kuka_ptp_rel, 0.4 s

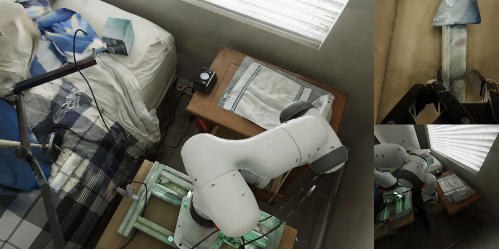R joints -39 88 5 -112 -39 200 80, 352 -64 51, 13 28 -95, 97 15 18, 48. Camera -202 -3 1433, 41 17 -89, 40 -92 1

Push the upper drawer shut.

PTP_REL {A1 -4.79, A2 -15.71, A3 2.17, A4 -13.16, A5 -9.93, A6 -13.39, A7 -3.93}
GRIP(48.3)
